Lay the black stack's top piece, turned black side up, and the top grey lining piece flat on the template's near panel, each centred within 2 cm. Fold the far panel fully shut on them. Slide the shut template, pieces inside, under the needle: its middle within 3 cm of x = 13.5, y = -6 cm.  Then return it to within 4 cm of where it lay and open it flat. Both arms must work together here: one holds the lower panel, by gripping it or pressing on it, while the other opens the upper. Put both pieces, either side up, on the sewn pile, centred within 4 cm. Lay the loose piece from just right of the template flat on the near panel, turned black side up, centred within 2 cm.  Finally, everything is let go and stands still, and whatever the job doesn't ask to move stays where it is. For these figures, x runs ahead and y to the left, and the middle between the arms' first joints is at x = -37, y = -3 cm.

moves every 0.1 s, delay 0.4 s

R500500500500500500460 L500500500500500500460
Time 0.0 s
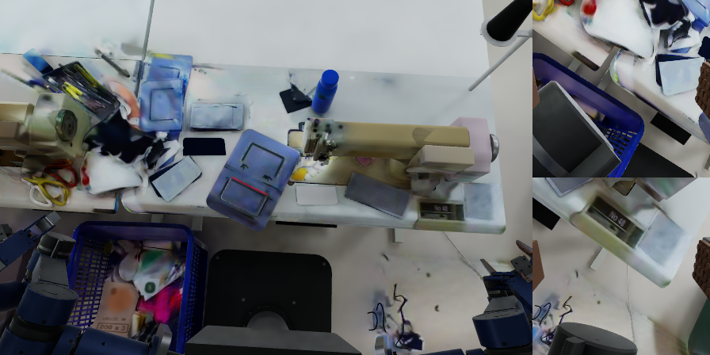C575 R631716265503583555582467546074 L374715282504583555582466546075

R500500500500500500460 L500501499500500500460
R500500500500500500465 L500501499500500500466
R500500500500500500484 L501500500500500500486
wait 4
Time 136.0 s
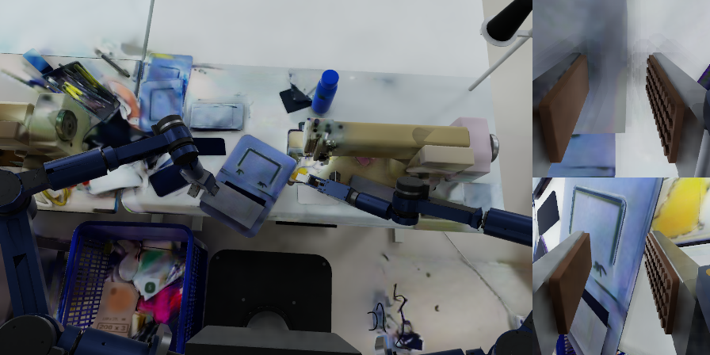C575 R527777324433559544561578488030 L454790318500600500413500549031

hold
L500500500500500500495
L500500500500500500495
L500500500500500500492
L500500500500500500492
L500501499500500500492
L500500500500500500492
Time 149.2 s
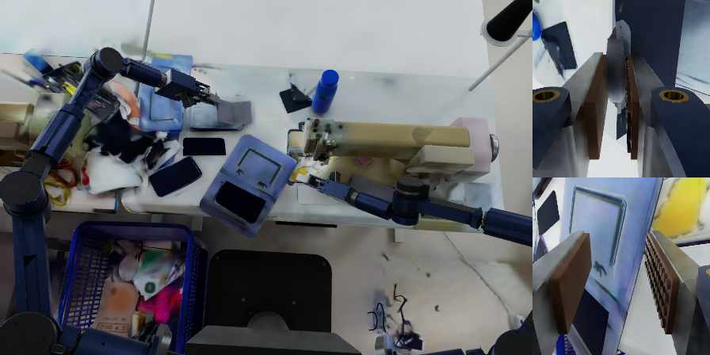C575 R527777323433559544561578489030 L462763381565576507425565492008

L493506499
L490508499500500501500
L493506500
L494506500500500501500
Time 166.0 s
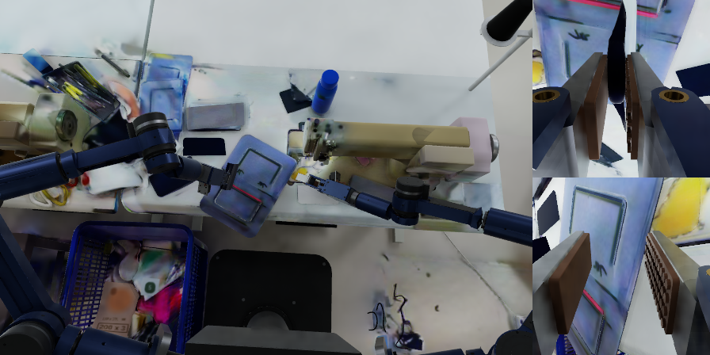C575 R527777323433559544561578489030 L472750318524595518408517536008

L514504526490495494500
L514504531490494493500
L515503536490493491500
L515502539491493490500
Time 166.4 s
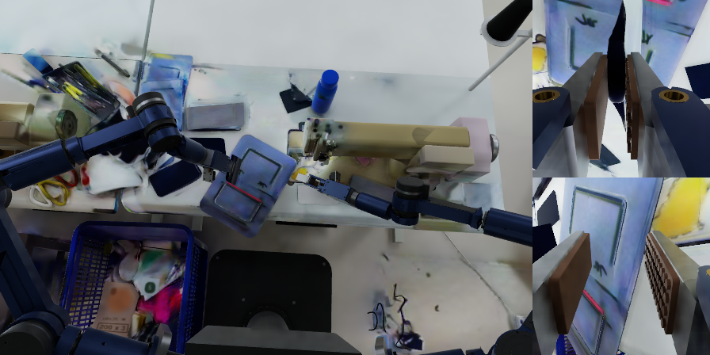C575 R527777323433559544561578489030 L476750325528595510408524529008

L514502542492493489500
L511501544493493489500
L509501546495492489500
L506500547497492488500
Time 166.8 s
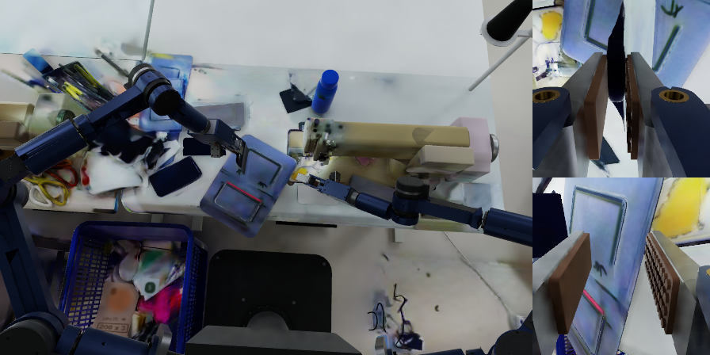C575 R527777323433559544561578489030 L482751339539592500409539517008

L502500545498492489500
L498500543499492490500
L497500538501493491500
L495500533501494492500
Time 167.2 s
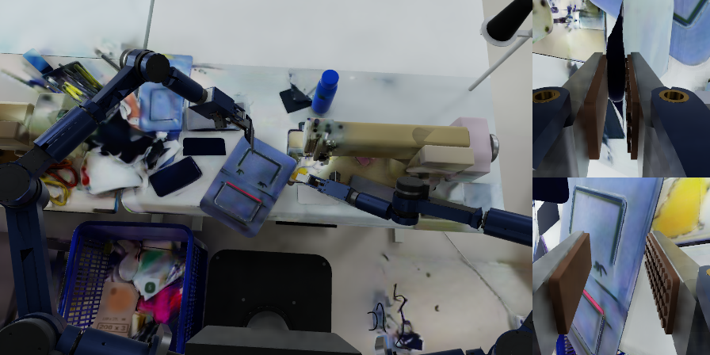C575 R527777323433559544561578489030 L486751358555584497416555504008

L494500527501495494500
L495500520501496496500
L497500511501498498500
L500501504
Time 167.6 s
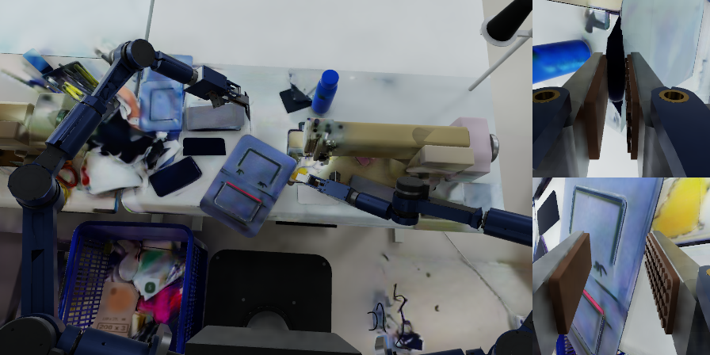C575 R527777323433559544561578489030 L485750376566575503425566495008

hold
hold
hold
hold
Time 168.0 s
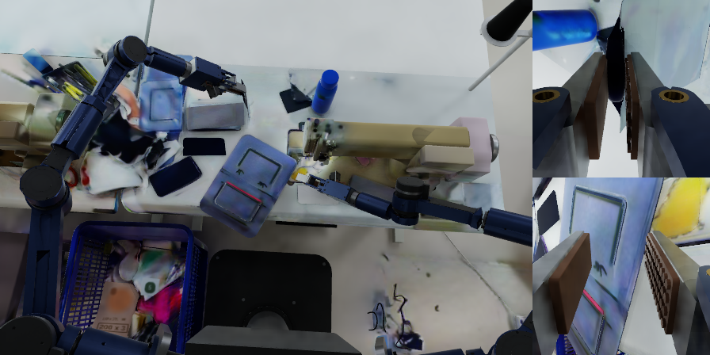C575 R527777323433559544561578489030 L484750383570571508429570493008

L496503499
L491507499
L489509499
L490509499
L490509499
L490510499
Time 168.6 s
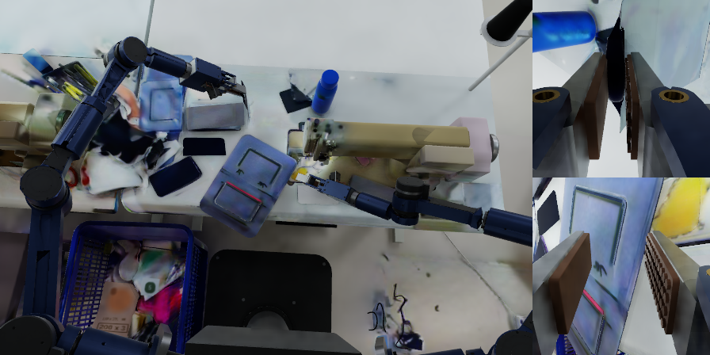C575 R527777323433559544561578489030 L483751383570571507429570493008

L489509499
L489509499
L489509499
L490509499500500501500
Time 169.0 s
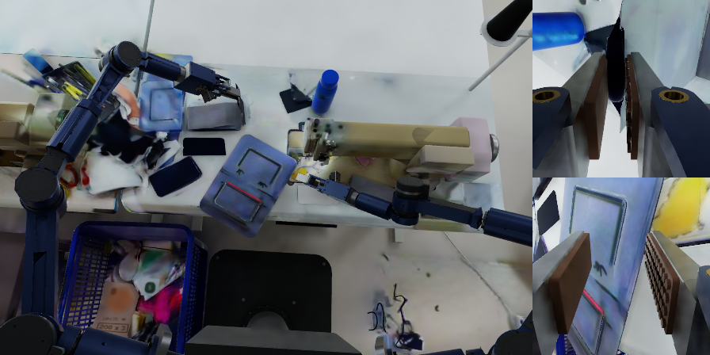C575 R527777323433559544561578489030 L479755382570571507429570493008

L490509499500500502500
L490509499
L489509499499500502500
L489509499
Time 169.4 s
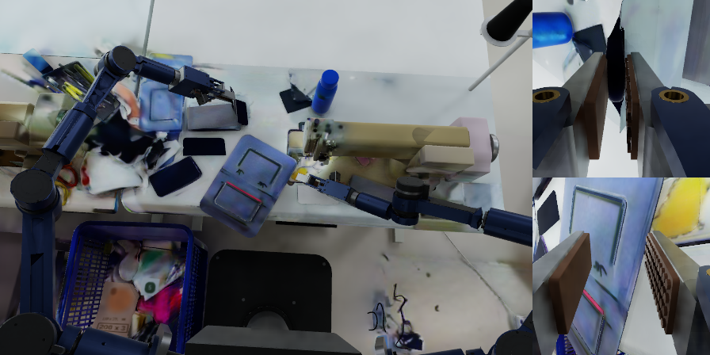C575 R527777323433559544561578489030 L474758382570571507429570493008

L490509499500500501500
L489509499500500502500
L489509499
L490509499500500502500
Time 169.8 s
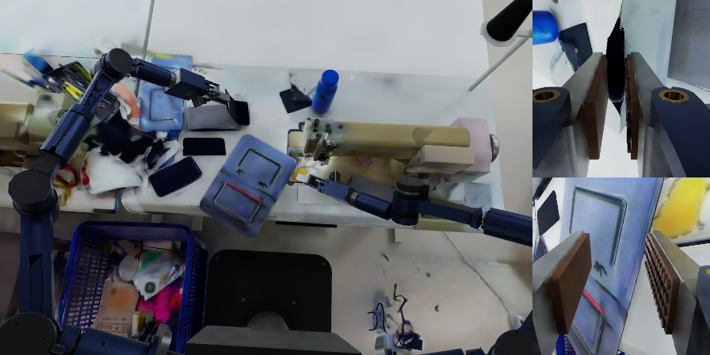C575 R527777323433559544561578489030 L470762382568573507428568492008

L489509499
L490508499
L489509499500500502500
L489509499
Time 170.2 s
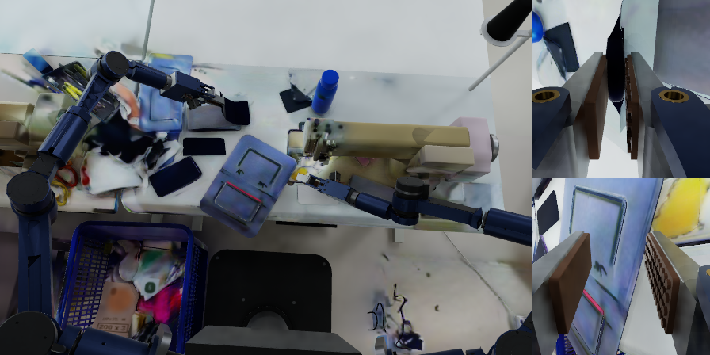C575 R527777323433559544561578489030 L466765381566574507426567492008

L490509499500499502500
L490509499
L489509499499500501500
L489509499499500502500
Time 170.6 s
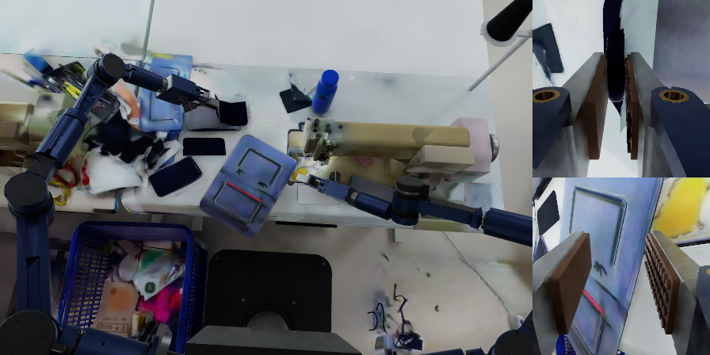C575 R527777323433559544561578489030 L461769381565576507424565492008

L490509499
L490509499
L489509499500500502500
L490509499
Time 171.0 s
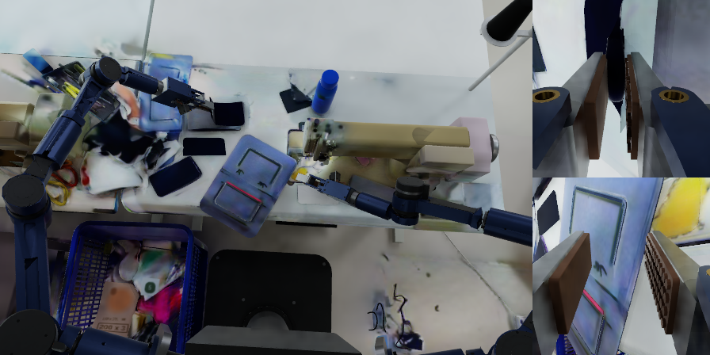C575 R527777323433559544561578489030 L456773381563578507423563492008

L490509499
L489509499500500502500
L489509499
L489509499500500502500
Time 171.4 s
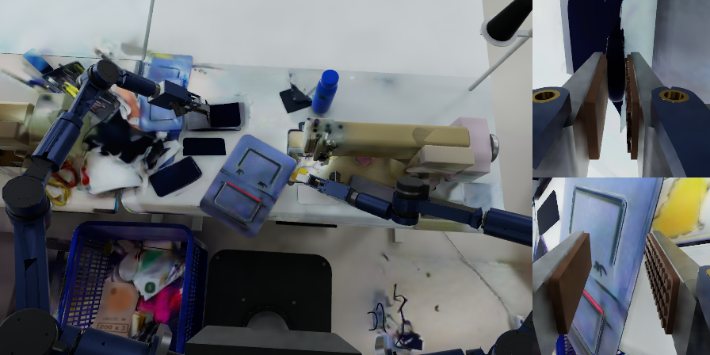C575 R527777323433559544561578489030 L453777380561579507422562492008

L489510498
L490510498500500502500
L490510498
L490508499499500501506
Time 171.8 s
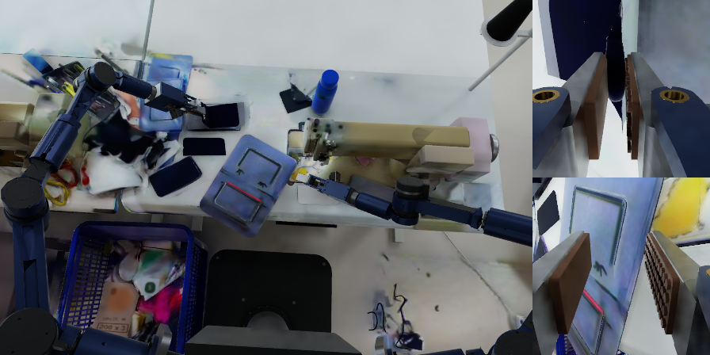C575 R527777323433559544561578489030 L449780379560580507420560491009

L494505499499500501514
L499502500500500501513
L500501500500500500509
hold
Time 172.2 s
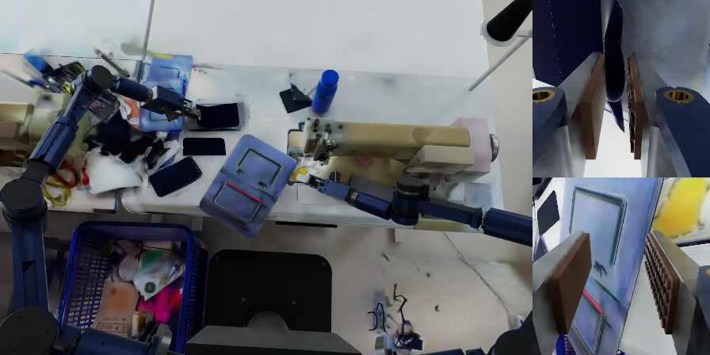C575 R527777323433559544561578489030 L444783379558581507419558491011

hold
hold
hold
hold
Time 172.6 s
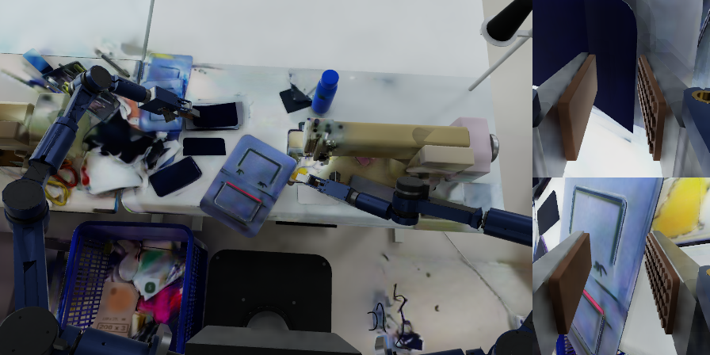C575 R527777323433559544561578489030 L443785379557582506418557491022

hold
L496498499
L490497499
L489494500
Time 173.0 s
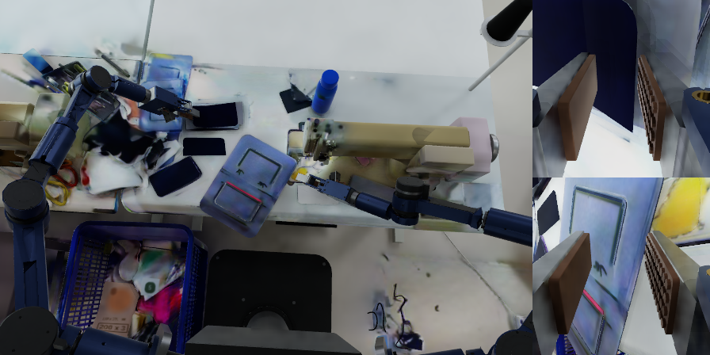C575 R527777323433559544561578489030 L443785379557582506418557491022

L491493500
L493491500
L495489500
L496488500500500500506
L496489500500500500506
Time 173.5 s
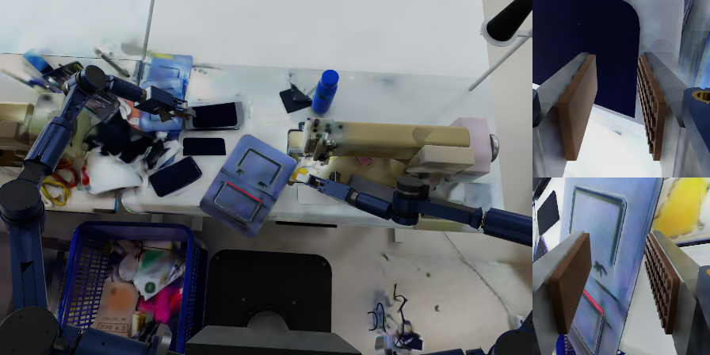C575 R527777323433559544561578489030 L439784379557582506418557491022

L495489500500500500507
L495489500
L495489500
L496490500
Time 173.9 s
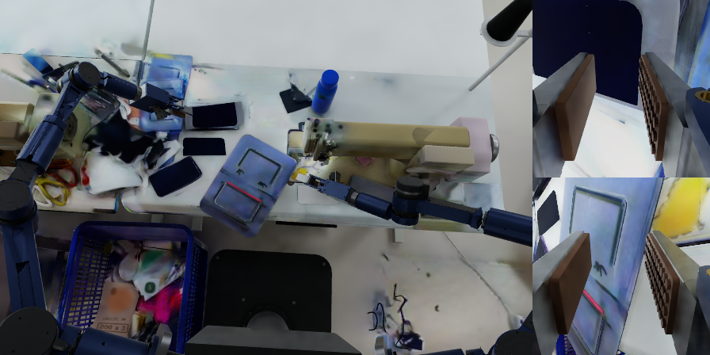C575 R527777323433559544561578489030 L438779379557582506419557491025

L498494500
L499498500
hold
hold
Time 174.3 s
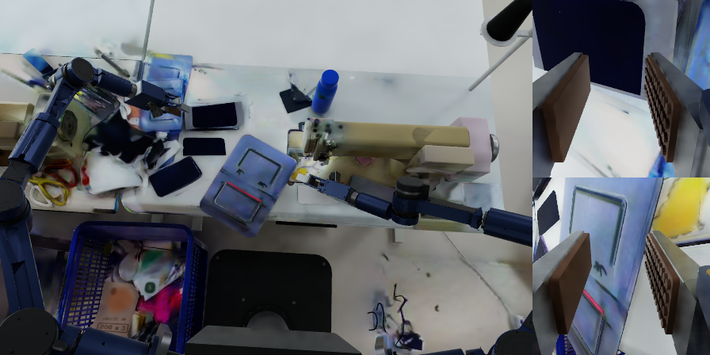C575 R527777323433559544561578489030 L436775378557582506419557491029

R500501501
hold
R500500501502499498500
R500500502503498497500
R500500504504498497500
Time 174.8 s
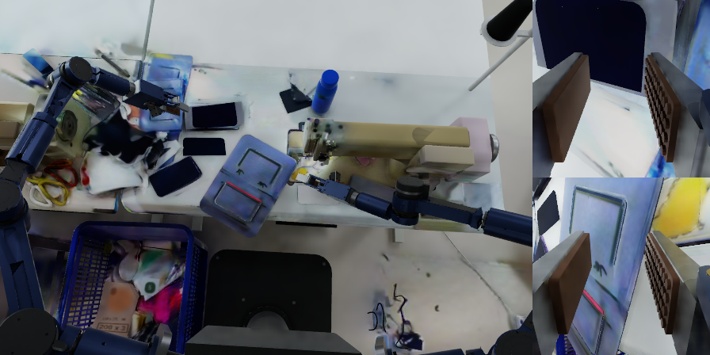C575 R527777323433559544561578489030 L435774378557582506419557491029

R501501505504498496500
R501501504505496495500
R501501505505496495500
R501501506506496494500
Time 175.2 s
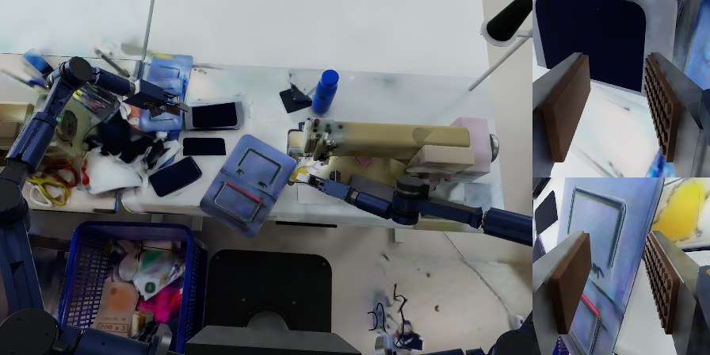C575 R528777324434560545563577492030 L435774378557582506419557491029

R501500506507495493500
R502501506507495492500
R502501507507494491500
R501501506508493491500
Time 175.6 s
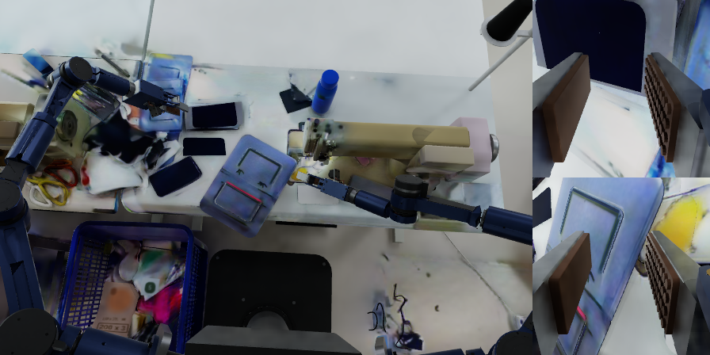C575 R528777326435561546569572502030 L435774378557582506419557491029

R502501506508493491500
R503501506509492489500
R503501507509492489500
R502501506508491488500
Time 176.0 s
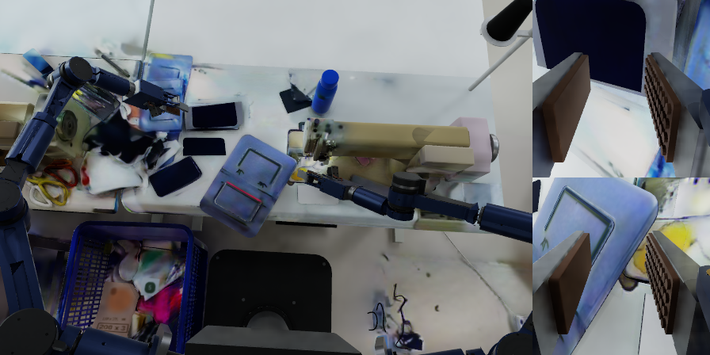C575 R529777328439564547577562516030 L435774378557582506419557491029

R502501506508491488500
R502501506508490488500
R503502504508489487500
R503501504508489486500
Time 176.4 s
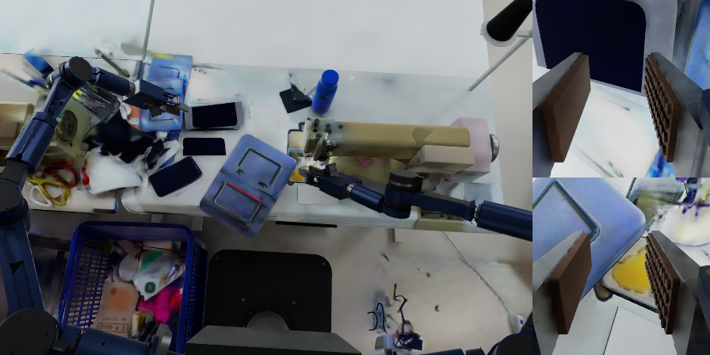C575 R531778331444567549583545533030 L435774378557582506419557491029

R502501503508488486500
R502501503508487486500
R503501502508486485500
R502500502508484484500
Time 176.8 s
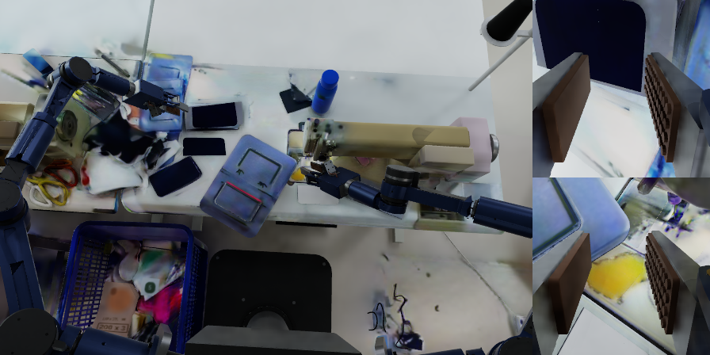C575 R532779333450571549583523551030 L435774378557582506419557491029

R500500500500500500500
R500500500500500500500
R497498507504496498500
hold
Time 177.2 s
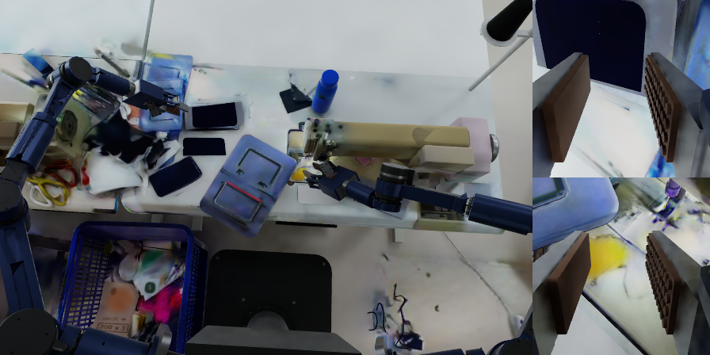C575 R534781332458577548576502565031 L435774378557582506419557491029

R499503501503498499500
R499503502503498499500
R499502500
hold
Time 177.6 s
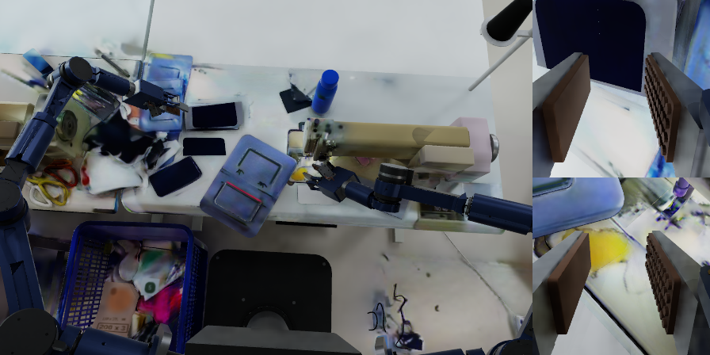C575 R534781331458578547574499568030 L435774378557582506419557491029

hold
hold
R500501494
R500501488
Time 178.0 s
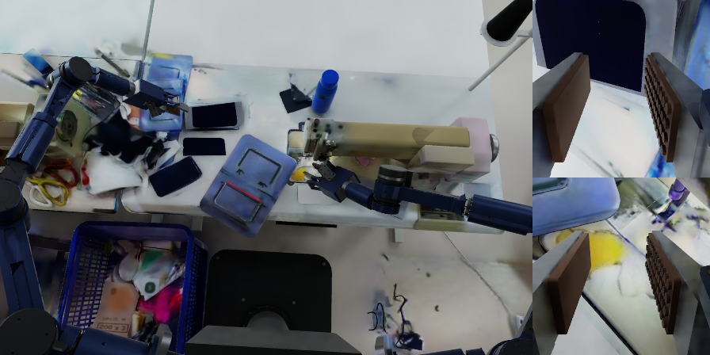C575 R535781332458577549573496568030 L435774378557582506419557491029

R500500490
R499500491
R499500488
R500500490
R501500490500496498500
R501499488501492497500
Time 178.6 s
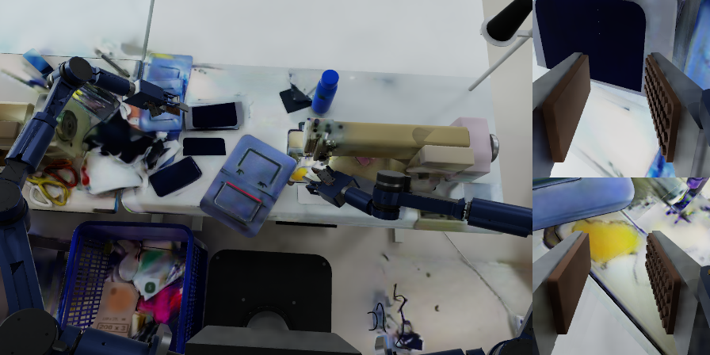C575 R534781328458577549573496569030 L435774378557582506419557491029

R501499489501493497500
R502498489501490495500
R502496488502486494500
R504496489502485494500
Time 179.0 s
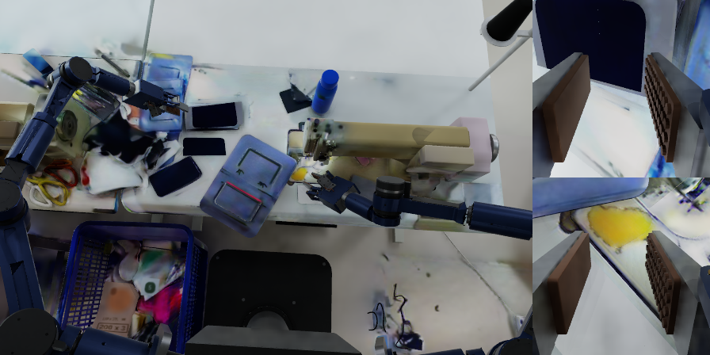C575 R534781323457577547570494572030 L435774378557582506419557491029

R504497489502484493500
R504496489502484493500
R503496489502485493500
R502497495502492496500
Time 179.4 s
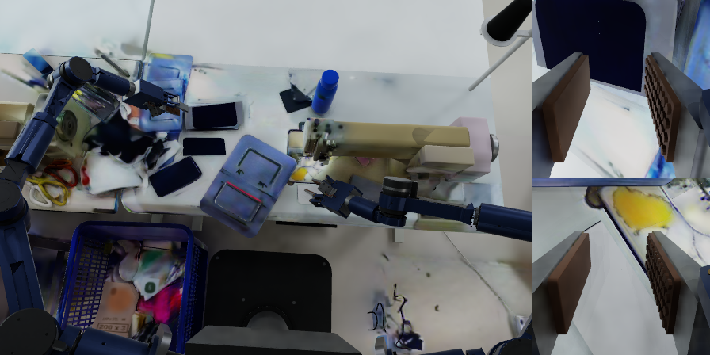C575 R535781318456580541555487583030 L435774378557582506419557491029

R501497495502491496500
R502497492502486494500
R502498495501492496500
R502498496501491496500
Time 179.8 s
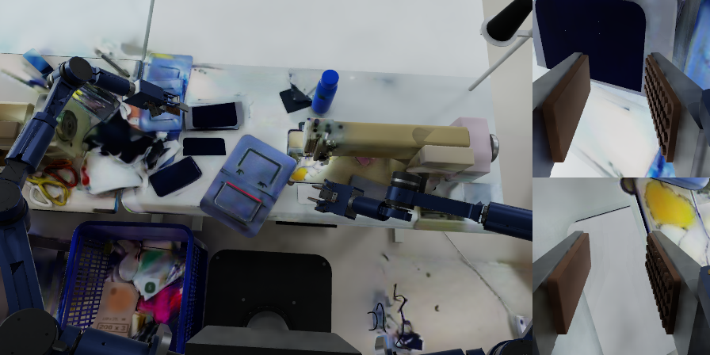C575 R536779313455583534533480592030 L435774378557582506419557491029

R502497495502485494500
R501498497501492496500
R501498498501492496500
R502497496502485494500
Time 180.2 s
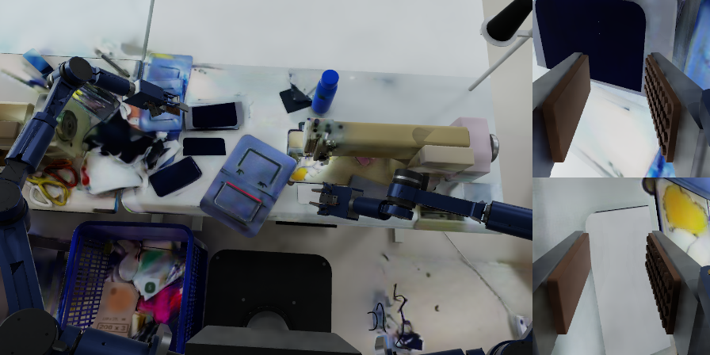C575 R536778309456585528516476596030 L435774378557582506419557491029

R502496498503484493500
R501497499503484493500
R501497499502484493500
R501497500502484493500
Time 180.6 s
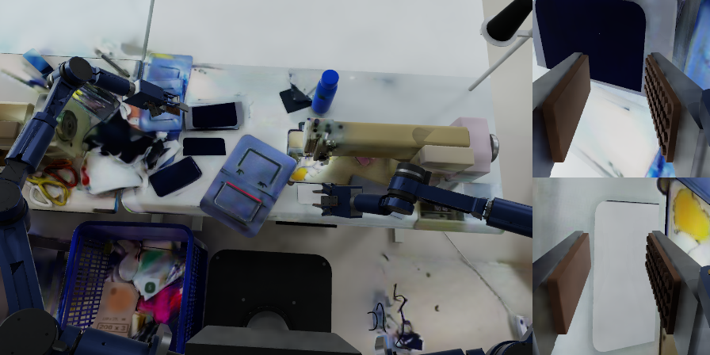C575 R538777308459588523497473596030 L435774378557582506419557491029

R501496500503484493500
R501497500503484493500
R501497500502484493500
R501497499502484493500
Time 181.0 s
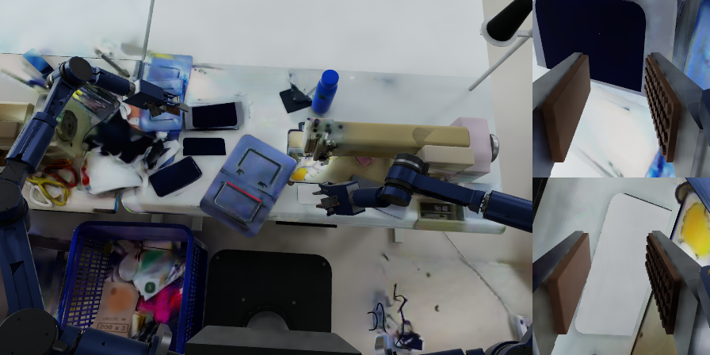C575 R539776308464592517470471591030 L435774378557582506419557491029

R500497499503484493500
R500497500503484493500
R501497500502484493500
R501497500502484492500
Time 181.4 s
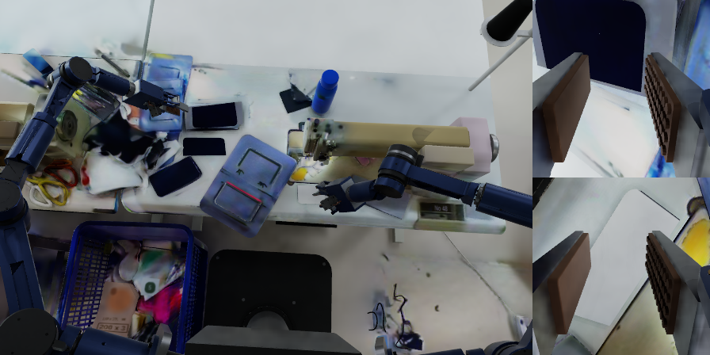C575 R540775307470595512446472579030 L435774378557582506419557491029

R500498500503484492500
R500498500503483493500
R501498500502483493500
R501498501502484493500
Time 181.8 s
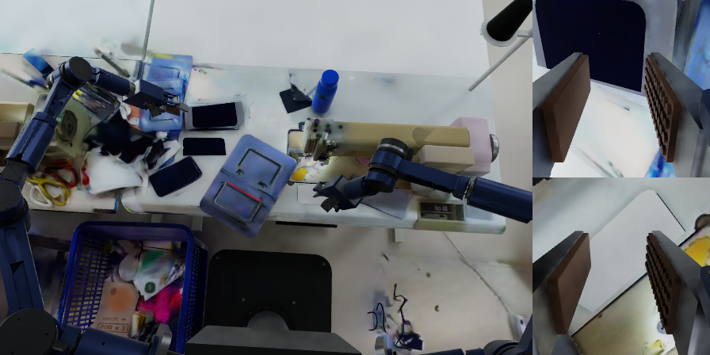C575 R541774307478597510425477563030 L435774378557582506419557491029

R500499501503484493500
R500499500503483493500
R500499500502483493500
R501498500502484493500
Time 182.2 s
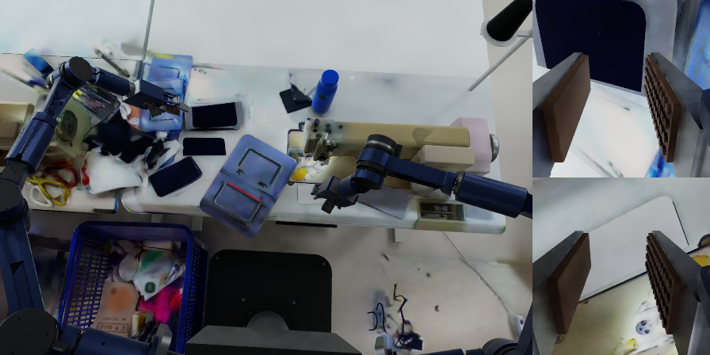C575 R541773307487599509410485541030 L435774378557582506419557491029

R501499500503485493500
R501499500503485493500
R499499500501492497500
hold
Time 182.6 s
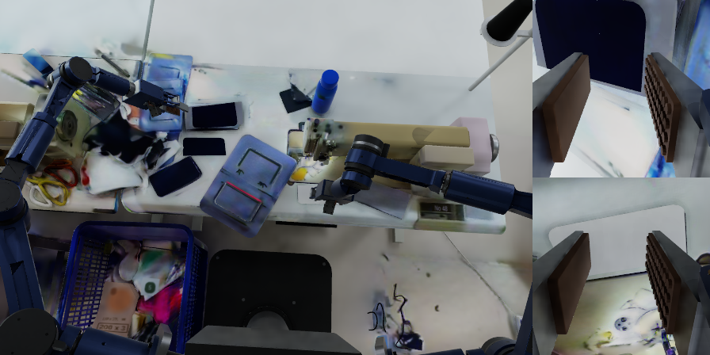C575 R542773307495599510402494516030 L435774378557582506419557491029

hold
hold
hold
R496503502
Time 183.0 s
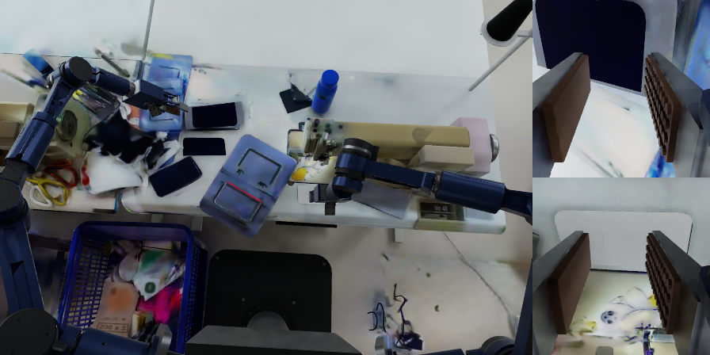C575 R543772307501599513400501500030 L435774378557582506419557491029

R492507504499500500500
R491508504498500500500
R491508504
R490507504498500500500
R490507503
R490508504498500500500
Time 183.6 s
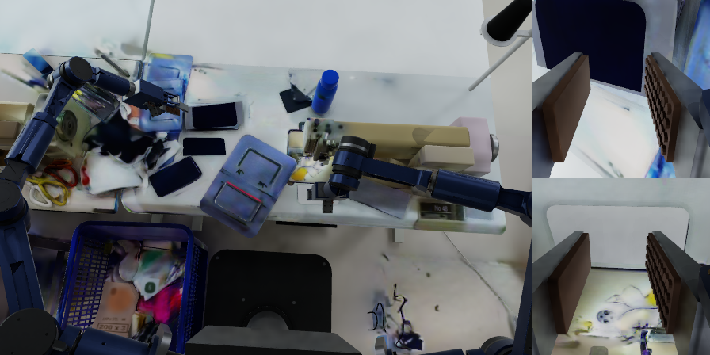C575 R541774309501599512400501501030 L435774378557582506419557491029

R491508504
R491508504498500500500
R490508503
R490507503498500500500
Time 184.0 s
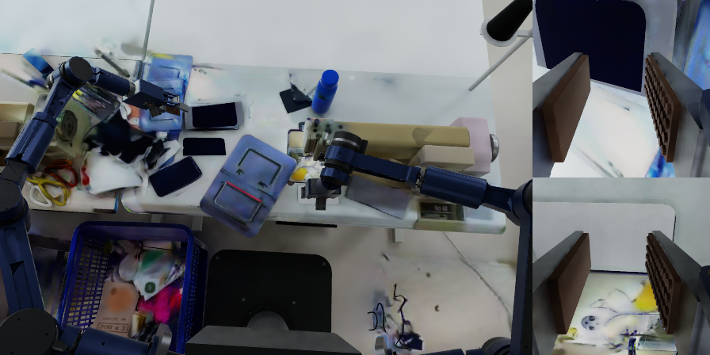C575 R537777311501600510400501501030 L435774378557582506419557491029

R490507503
R490508504498500500500
R491508504
R494504502
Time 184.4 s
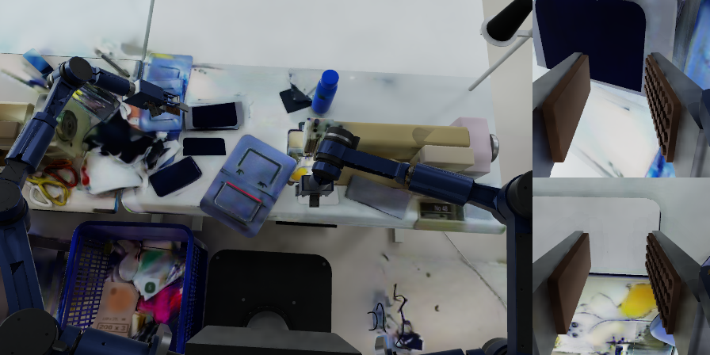C575 R533780313501600507400501501030 L435774378557582506419557491029

R495504501499500500500
R495506502
R495506502499500500500
R496506501
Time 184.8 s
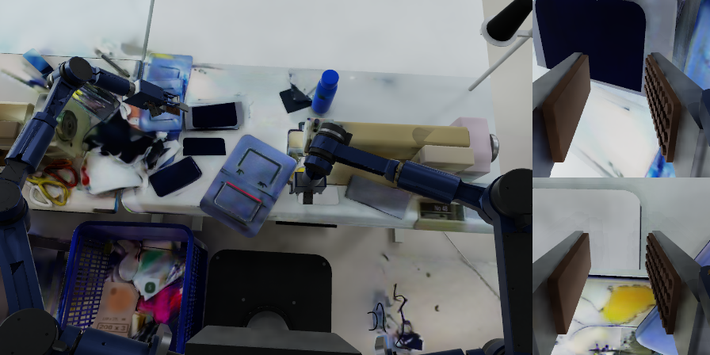C575 R529783314501600505400501501030 L435774378557582506419557491029

R497507501
R498507501499500500500
R499506501
R499505500
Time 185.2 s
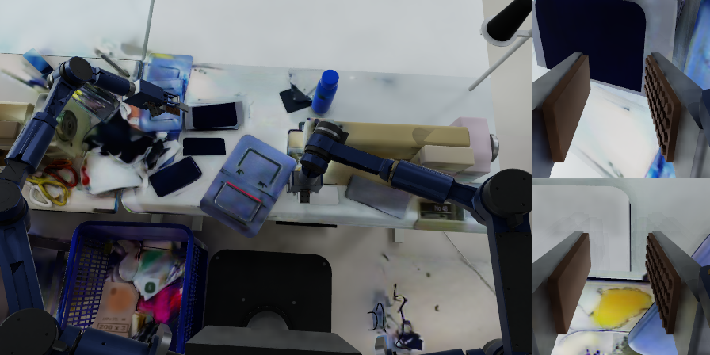C575 R527785315501600504400501501030 L435774378557582506419557491029

R499505499
R500504500
R500504500
R500504500
